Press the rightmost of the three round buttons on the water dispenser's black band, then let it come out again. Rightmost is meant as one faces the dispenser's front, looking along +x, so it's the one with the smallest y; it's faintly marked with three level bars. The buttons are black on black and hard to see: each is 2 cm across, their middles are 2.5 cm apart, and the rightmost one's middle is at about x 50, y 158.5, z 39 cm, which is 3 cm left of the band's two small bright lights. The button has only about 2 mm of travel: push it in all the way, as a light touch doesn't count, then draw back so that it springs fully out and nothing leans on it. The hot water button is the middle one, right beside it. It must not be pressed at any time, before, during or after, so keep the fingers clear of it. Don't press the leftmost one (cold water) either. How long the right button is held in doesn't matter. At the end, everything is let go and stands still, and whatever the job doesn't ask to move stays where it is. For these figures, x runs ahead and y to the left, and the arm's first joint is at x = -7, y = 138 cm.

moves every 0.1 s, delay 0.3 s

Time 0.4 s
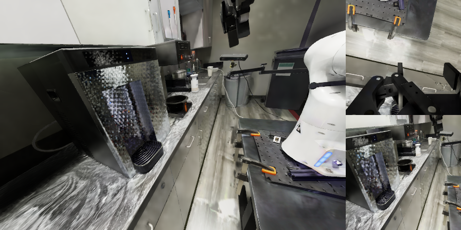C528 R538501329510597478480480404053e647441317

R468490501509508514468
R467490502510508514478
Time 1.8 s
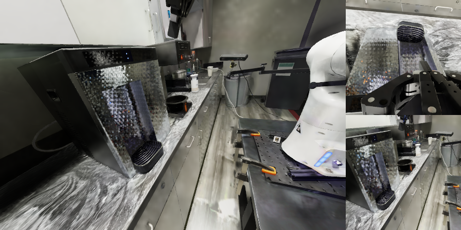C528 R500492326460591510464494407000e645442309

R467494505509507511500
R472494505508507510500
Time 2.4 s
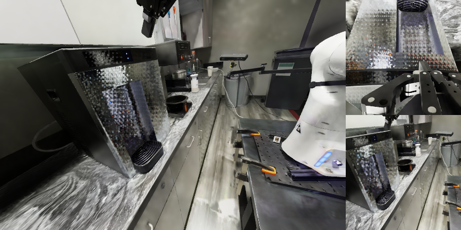C528 R485489326446580524456498410000e640441303

R487496504504504505500
R488496504504503504500
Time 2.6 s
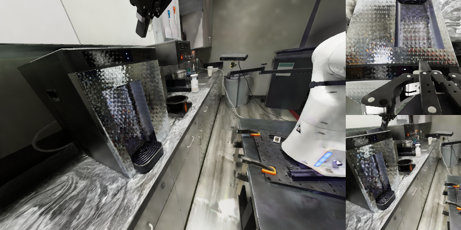C528 R482488326443578527455498411000e639441302

R488496504504503504500
R490496504504503503500
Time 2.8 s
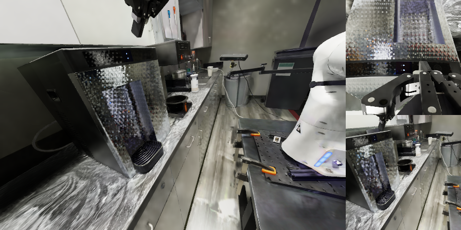C528 R481488326442576529454498411000e637441301

R490496504503503503500
R489495503503503504500
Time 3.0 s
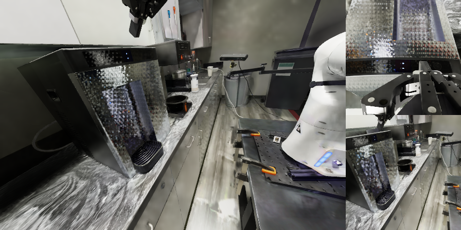C528 R480488326441574531453499412000e637441300

R490495503503502503500
R491495503503502503500
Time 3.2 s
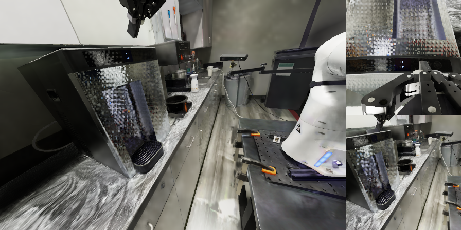C528 R479488326440573532452499412000e636441300

R493496503502502502500
R494496503
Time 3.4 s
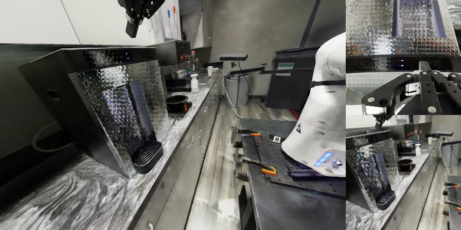C528 R478488326439572533452499413000e636441299

R495496503
R495496503
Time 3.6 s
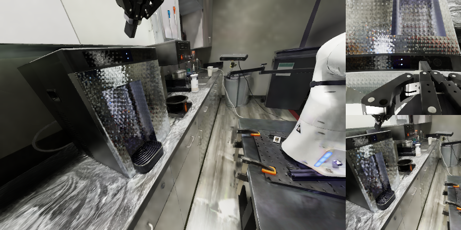C528 R477488326439572534451499413000e635441299

R496496502
R496497501
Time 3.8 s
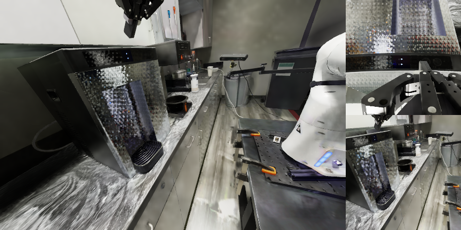C528 R477488327439571534451499413000e635441298

R497498500
hold
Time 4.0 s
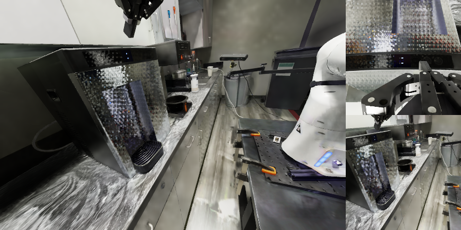C528 R477487327439571535450500413000e635441298

hold
hold
